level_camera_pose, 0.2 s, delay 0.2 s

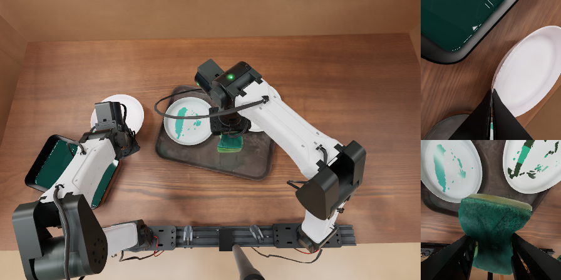R 42 632 234, 1 100 -1, 100 -1 9, 47. L -288 737 243, -17 93 32, -45 -36 82, 3. Camera 794, -1 95 31, 100 1 0
R511658308501600499600499509047 L428684311483593532455464582003

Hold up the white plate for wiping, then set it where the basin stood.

R511658308501600499600499509041 L426690311481593531454464581000
